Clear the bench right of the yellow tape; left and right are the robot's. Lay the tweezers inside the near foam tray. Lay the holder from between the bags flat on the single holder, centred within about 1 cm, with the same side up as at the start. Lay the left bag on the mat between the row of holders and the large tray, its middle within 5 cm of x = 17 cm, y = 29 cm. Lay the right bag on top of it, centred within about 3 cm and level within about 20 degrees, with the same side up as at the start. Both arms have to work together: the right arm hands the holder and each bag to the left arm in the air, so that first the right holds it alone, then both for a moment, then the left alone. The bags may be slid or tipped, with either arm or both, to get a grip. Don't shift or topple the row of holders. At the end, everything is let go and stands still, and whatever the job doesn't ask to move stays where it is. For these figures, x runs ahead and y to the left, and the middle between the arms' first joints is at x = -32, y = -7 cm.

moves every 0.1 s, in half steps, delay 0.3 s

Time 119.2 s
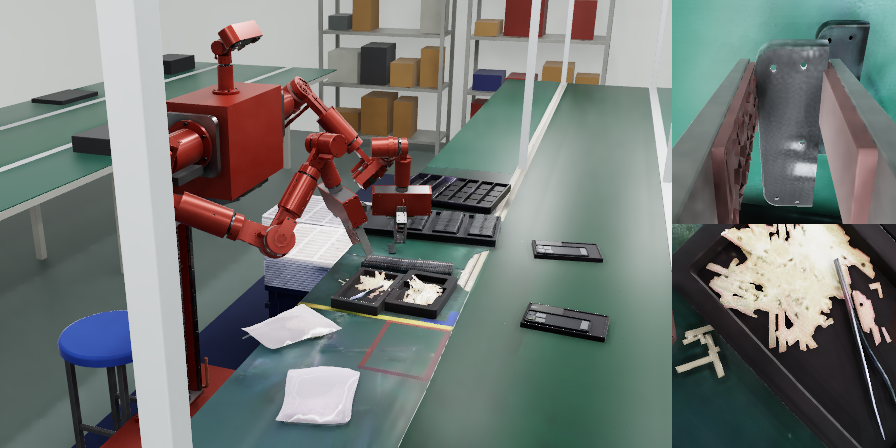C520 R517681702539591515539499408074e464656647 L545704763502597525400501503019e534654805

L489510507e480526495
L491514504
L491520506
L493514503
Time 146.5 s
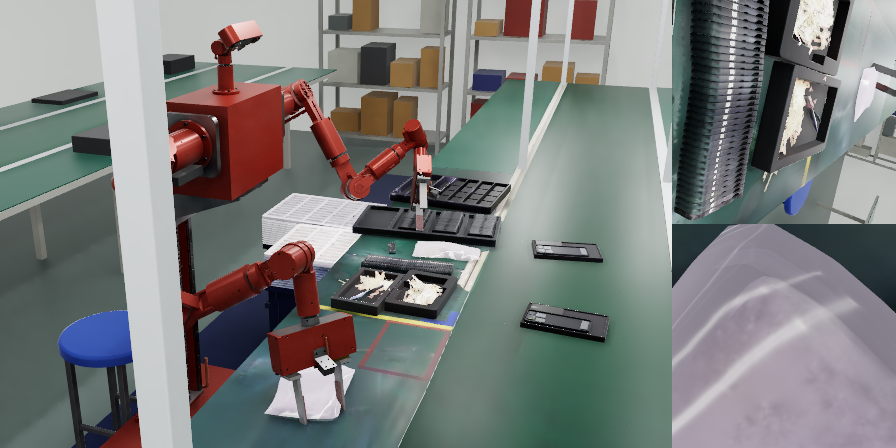C520 R491709560513597480415500447078e422665579 L562682758492546412505412454082e513672796

R485502510502506501500 L488500488495506501500e494506506
R480500514502510501500 L483498482495508501500e493508508
R476500516502510501500 L481498481495510501500
R486500508 L488500488496506502500
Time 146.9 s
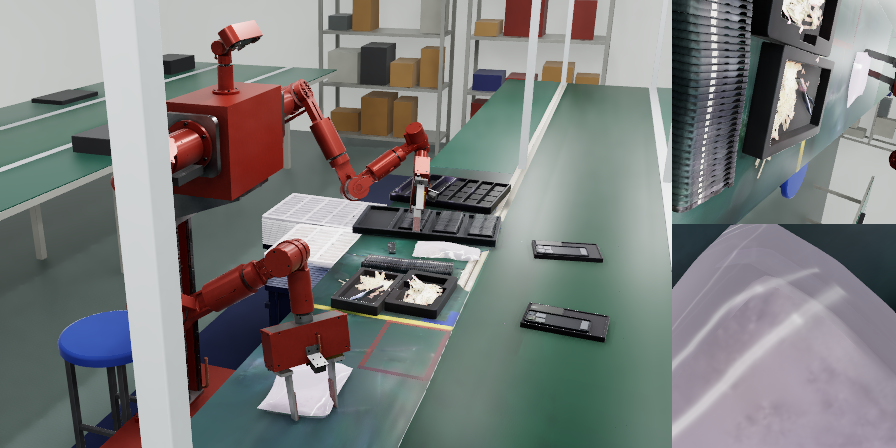C520 R487709563511597480412500452078e421666580 L558682754486542410502410457082e512672795

R485502510502506501500 L488500488496506502500
R480500514503508502500 L484498483495508501500
R476500516503510502500 L482498480495510501500
R487500511502506501500 L488500488497506501500
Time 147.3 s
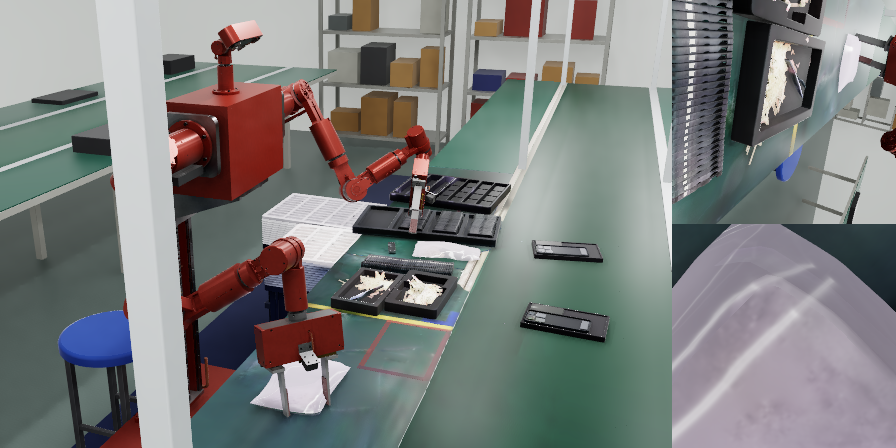C520 R484709565509598480410500457078e419667580 L556682751481539410501409460082e511673796

R487502511500506500500 L488500488496506502500
R480500514502508501500 L483498482495508501500e492506505
R476500516503510502500 L480498479495508501500e492508505
R487500511502506501500 L488500488496504502500
